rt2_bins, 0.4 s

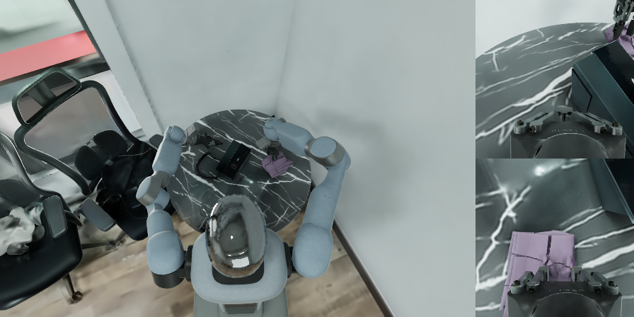R 586 -195 50, 3 -6 -100, 84 54 -1, 33. L 684 73 60, 20 -74 -64, -96 -27 1, 0. Camera -113 -6 1377, 47 0 -88, -3 -100 -1

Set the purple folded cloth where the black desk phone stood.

0 54 132 169 128 128 126 255 128 128 128 128 128 128 255
